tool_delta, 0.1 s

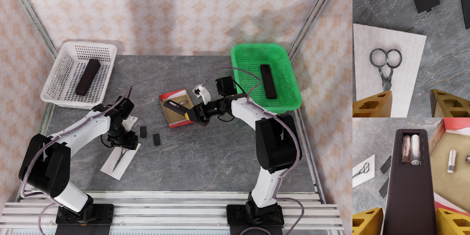R 59 876 513, -78 60 14, 52 51 69, 47. L -186 918 385, 15 99 -1, 96 -15 -25, 36. Camera 981, 0 87 49, 100 0 0

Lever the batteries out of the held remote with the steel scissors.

R500500500500500500453 L466475489512496511501
